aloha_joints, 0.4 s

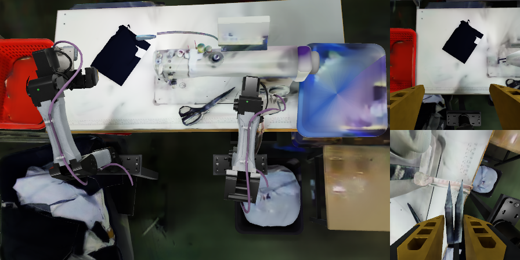R joints -7 61 49 -70 10 64, 171 -298 437, 11 -18 -98, -95 -32 -4, 25. L joints 13 76 97 -82 5 10, 274 294 625, 48 1 -88, 2 -100 -1, 93. Camera -122 -200 1679, 19 9 -98, 1 -100 -9
[0.220, 1.326, 1.690, -1.438, 0.095, 0.181, 1.00, -0.121, 1.073, 0.852, -1.223, 0.167, 1.124, 0.26]

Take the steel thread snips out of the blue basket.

[0.220, 1.326, 1.690, -1.438, 0.095, 0.181, 1.00, 0.233, 1.179, 0.801, -1.197, 0.215, 1.567, 0.00]
